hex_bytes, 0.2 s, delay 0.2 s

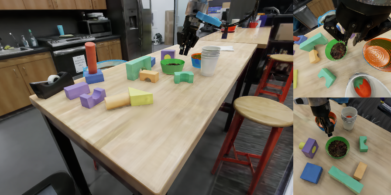R 181 181 769, -23 96 -14, 81 27 52, 29. Camera 262, -2 49 87, 100 4 0

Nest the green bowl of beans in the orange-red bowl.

80C7C281D80380D800AE2
